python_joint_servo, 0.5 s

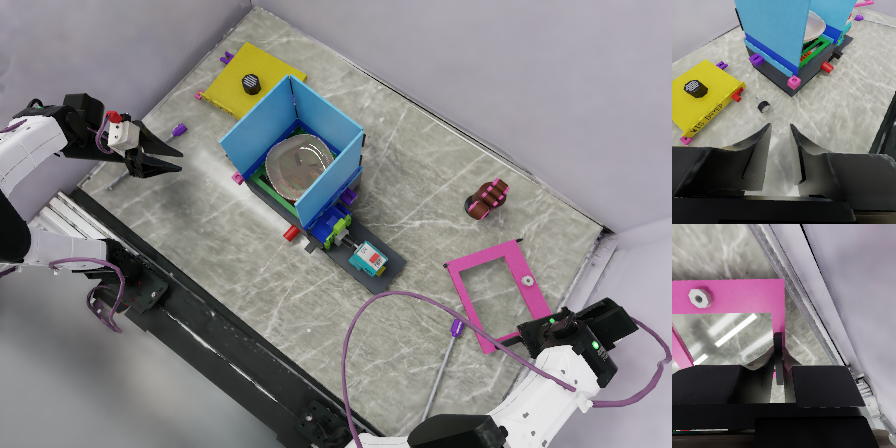R joints -24 120 97 -49 6 11, 404 -495 80, 25 -21 -94, -58 -81 3, 12. L joints 40 85 49 -58 72 95, 269 334 136, 58 -75 -31, -79 -61 0, 30. Camera 201 -149 883, 20 15 -97, 58 -81 0
right.servo_j([-0.412, 2.093, 1.687, -0.851, 0.105, 0.188])
right.gripper.move(0.012)
left.servo_j([0.696, 1.488, 0.863, -1.020, 1.254, 1.659])
left.gripper.move(0.030)

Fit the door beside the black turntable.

right.servo_j([-0.340, 1.880, 1.448, -0.837, 0.271, 0.682])
right.gripper.move(0.000)
